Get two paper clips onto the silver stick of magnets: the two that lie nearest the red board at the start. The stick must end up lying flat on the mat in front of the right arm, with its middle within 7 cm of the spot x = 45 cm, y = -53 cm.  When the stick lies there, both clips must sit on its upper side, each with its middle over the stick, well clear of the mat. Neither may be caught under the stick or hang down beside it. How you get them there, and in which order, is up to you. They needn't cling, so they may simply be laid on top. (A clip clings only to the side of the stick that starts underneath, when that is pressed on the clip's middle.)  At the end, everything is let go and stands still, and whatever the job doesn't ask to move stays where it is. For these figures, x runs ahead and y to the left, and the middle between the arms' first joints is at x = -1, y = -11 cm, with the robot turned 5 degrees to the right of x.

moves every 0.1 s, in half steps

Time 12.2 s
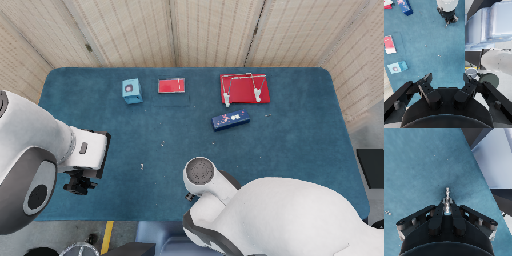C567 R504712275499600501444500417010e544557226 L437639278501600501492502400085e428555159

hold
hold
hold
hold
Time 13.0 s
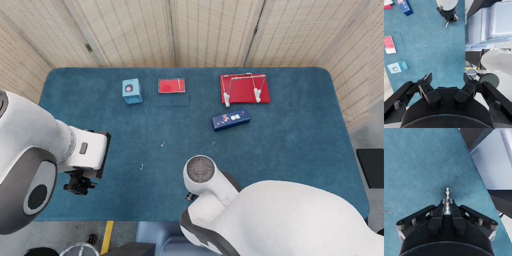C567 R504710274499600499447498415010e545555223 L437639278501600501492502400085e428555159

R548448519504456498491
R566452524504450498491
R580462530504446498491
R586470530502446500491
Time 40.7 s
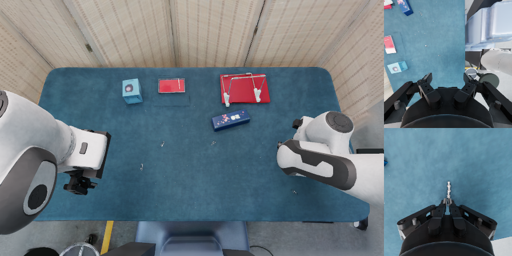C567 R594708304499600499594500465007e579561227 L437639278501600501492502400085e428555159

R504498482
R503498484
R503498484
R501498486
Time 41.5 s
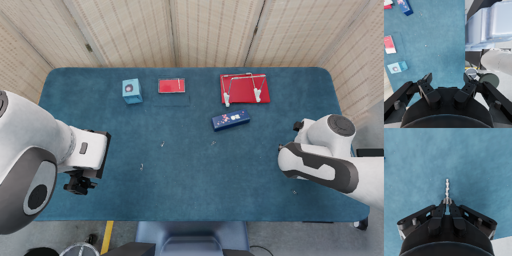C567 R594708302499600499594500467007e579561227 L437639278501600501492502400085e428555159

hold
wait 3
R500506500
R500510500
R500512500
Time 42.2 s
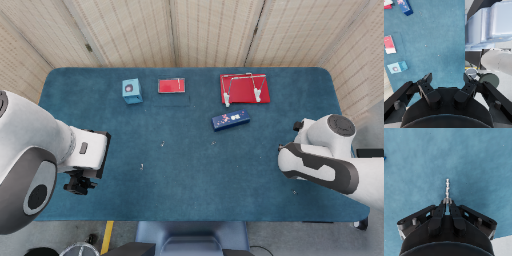C567 R594708302500600499595500467007e579560226 L437639278501600501492502400085e428555159

R500514502
R502514502
R502516504
R502516504
R501516506
R501516506
R501516506
R501516506
R501516506
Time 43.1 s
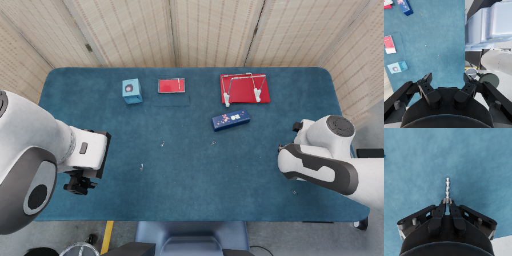C567 R594708301500600499595500468007e579561226 L437639278501600501492502400085e428555159

R501514506
R501510506
R501506508
R501500510
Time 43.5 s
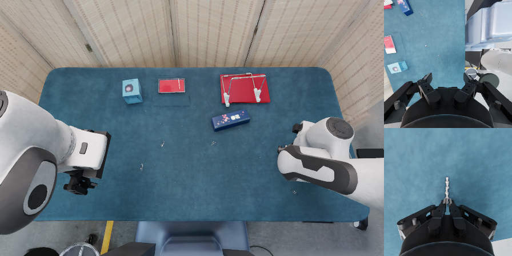C567 R594710301499600499594501467007e580562227 L437639278501600501492502400085e428555159

R501498510
R501496508
R500498504
hold
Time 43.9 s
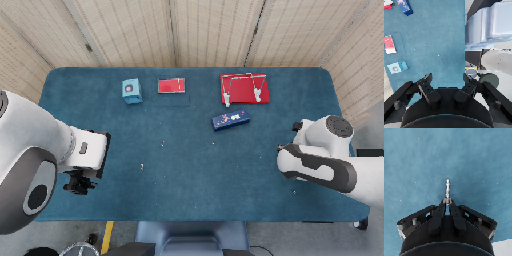C567 R594710303499600500594500467007e580562228 L437639278501600501492502400085e428555159

hold
R500500496
hold
hold
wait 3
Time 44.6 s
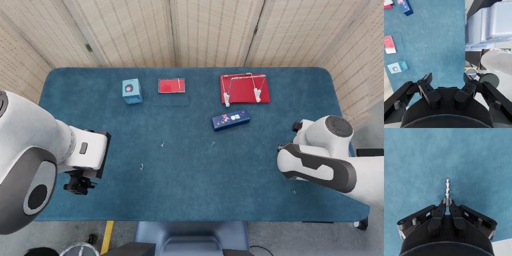C567 R594710302499600499594500467007e580562228 L437639278501600501492502400085e428555159

hold
R500498500500500500517
R500498500500500500517
R500498500500500500517
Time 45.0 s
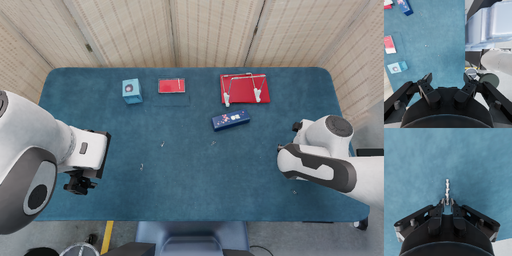C567 R594710302499600499594500467020e580562228 L437639278501600501492502400085e428555159

R500500500500500500508
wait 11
R500486500
R500472500
R484452502500506500508
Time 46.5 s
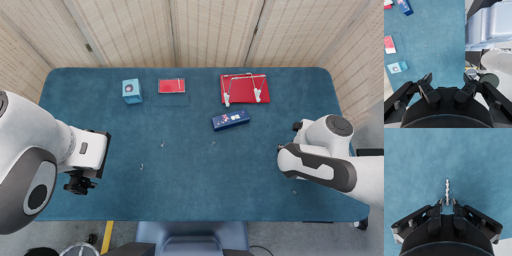C567 R594710303500600499594500467024e579561227 L437639278501600501492502400085e428555159

R465434507500514500508
R437432510502520500508
R416438514502524500500
R407450511502524502500
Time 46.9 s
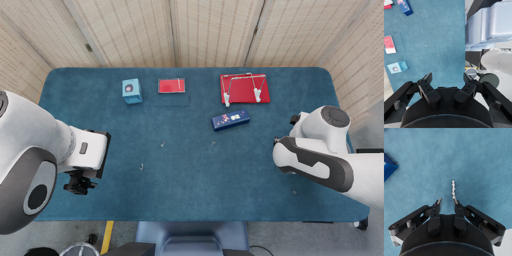C567 R588702306501600499591499460032e575559225 L437639278501600501492502400085e428555159

R399464507500524502500
R397474502500524502500
R397480502500526502500
R426484497502520504500
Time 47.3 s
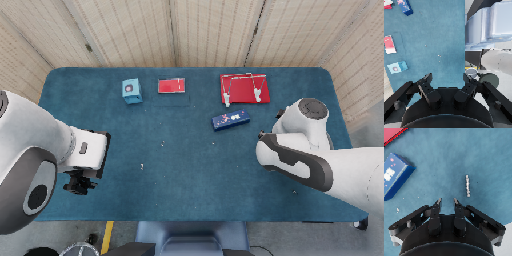C567 R575699309501600499587498451032e569557225 L437639278501600501492502400085e428555159

R426486499502518504500
R426488501500520504500
R413488506500522502500
R427488503500516502500
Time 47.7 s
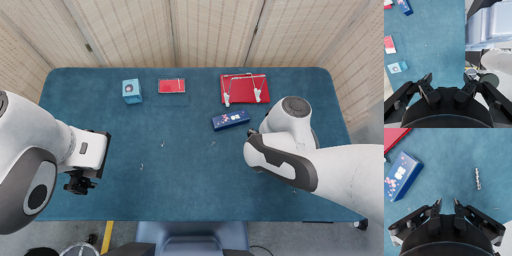C567 R562699311501600499582499443032e566557226 L437639278501600501492502400085e428555159

R423490509500516502500
R420492513500518502500
R414496518500520504500
R430498516500516504500
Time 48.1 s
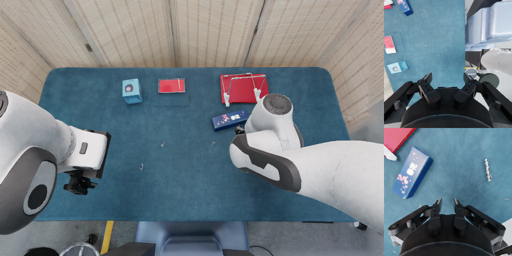C567 R553698313501600499578499437032e563557227 L437639278501600501492502400085e428555159

R426506517500516504500
R422512521500518504500
R411516524500520504500
R430516520498514502500
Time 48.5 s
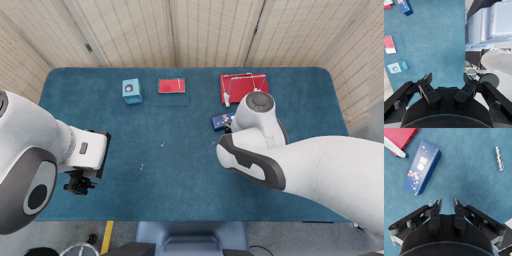C567 R539698315500600500572500430032e559558229 L437639278501600501492502400085e428555159

R430520522498514502500
R438522522498514500500
R439524524500514500500
R452522520500510500500
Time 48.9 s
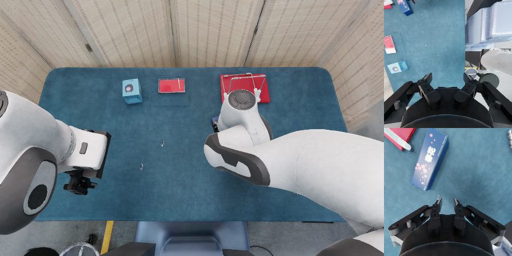C567 R529700317499600500567500426032e557561233 L437639278501600501492502400085e428555159

R460524518500510500500
R468522515500508500500
R474522516500508500500
R477520514500506500500
